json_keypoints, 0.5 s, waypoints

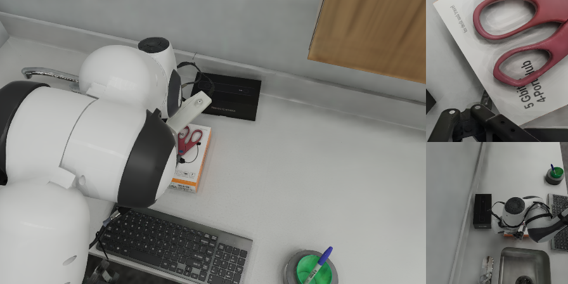R 625 37 14, -2 -2 -100, -91 42 1, 82. Camera 81 -245 911, 52 14 -84, 27 -96 0
{"arm": {"points": [626.9, 39.1, 134.1, 671.0, 16.0, 13.7, 578.5, 58.2, 14.6]}}

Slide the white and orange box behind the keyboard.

{"arm": {"points": [623.8, 42.6, 138.5, 669.9, 21.3, 18.6, 577.8, 63.3, 18.4]}}
